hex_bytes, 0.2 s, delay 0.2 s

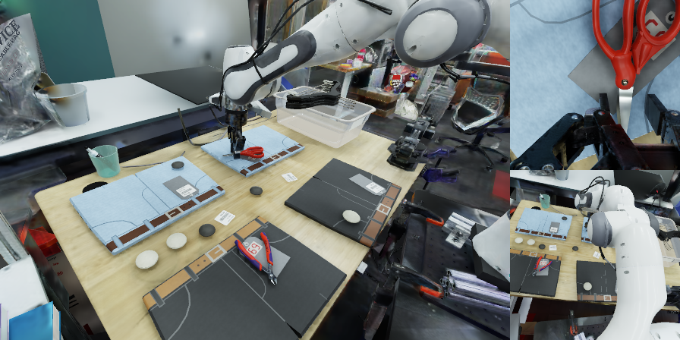R -39 448 765, 0 100 -1, 33 -1 -95, 40. Camera 481, 4 56 83, 100 -7 0

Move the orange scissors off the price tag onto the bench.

8007FA7FF8008008008BE
